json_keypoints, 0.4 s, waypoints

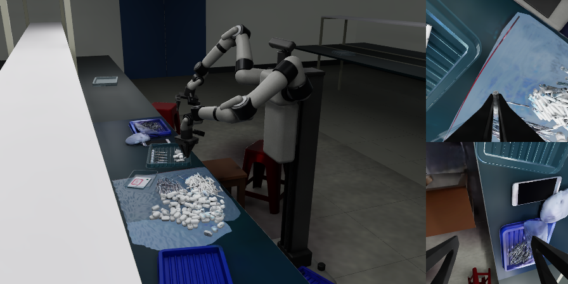R 286 -532 190, 21 -13 -97, 97 -10 23, 84. L 398 -144 82, 0 0 -100, -49 87 0, 5. Camera 928 1629 824, -33 -88 -34, -94 35 0
{"right": {"points": [260.9, -515.9, 305.6, 235.7, -527.1, 177.7, 337.0, -537.1, 201.3]}, "left": {"points": [398.2, -143.7, 202.3, 391.9, -132.9, 82.3, 404.3, -154.9, 82.4]}}

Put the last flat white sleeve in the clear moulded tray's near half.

{"right": {"points": [261.2, -515.6, 305.7, 235.5, -526.9, 177.7, 337.6, -536.7, 201.3]}, "left": {"points": [402.5, -223.5, 179.8, 402.0, -212.5, 59.8, 403.1, -234.1, 59.7]}}
